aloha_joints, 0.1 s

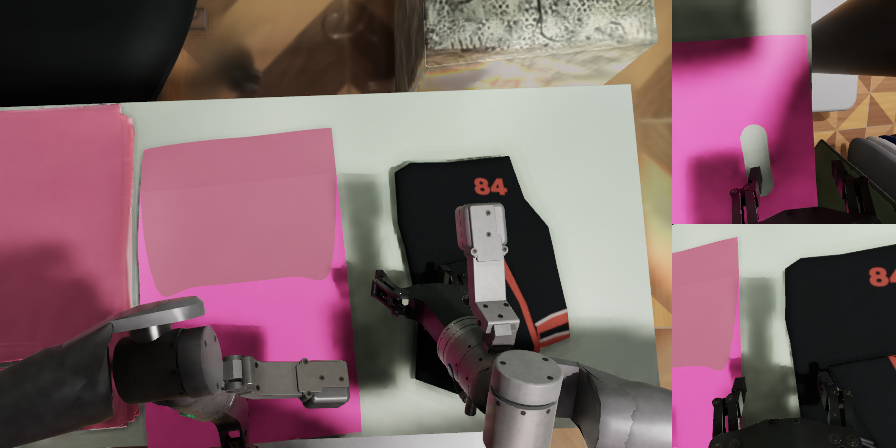R joints 35 46 -85 -129 96 0 -67, 306 -33 62, 55 28 -79, 11 -96 -27, 69. L joints -60 63 98 -135 -42 67 -24, 153 150 39, -17 -17 -97, -98 -10 19, 68. Camera 166 52 985, 21 0 -98, 1 -100 0
[-1.053, 1.100, 1.718, -2.358, -0.736, 1.170, -0.425, 0.94, 0.612, 0.799, -1.491, -2.252, 1.669, -0.002, -1.176, 0.95]

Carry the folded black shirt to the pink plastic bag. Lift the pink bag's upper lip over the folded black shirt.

[-0.993, 1.105, 1.721, -2.388, -0.735, 1.167, -0.344, 0.64, 0.593, 0.805, -1.513, -2.250, 1.634, -0.017, -1.172, 0.68]
